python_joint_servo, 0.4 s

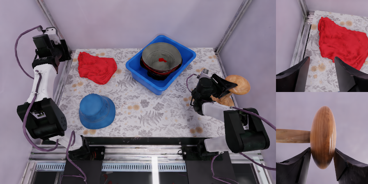R joints 7 83 27 51 72 -89, 284 -443 213, 42 -91 -2, 6 0 100, 43. L joints 17 93 83 -17 7 2, 469 431 271, 88 15 -45, 17 -99 0, 50. Camera -123 12 859, 51 2 -86, 0 -100 -2
right.servo_j([0.115, 1.448, 0.468, 0.889, 1.255, -1.559])
right.gripper.move(0.043)
left.servo_j([0.294, 1.625, 1.457, -0.300, 0.130, 0.029])
left.gripper.move(0.050)

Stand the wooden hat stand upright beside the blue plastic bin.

right.servo_j([0.112, 1.395, 0.518, 0.842, 1.247, -1.573])
right.gripper.move(0.000)
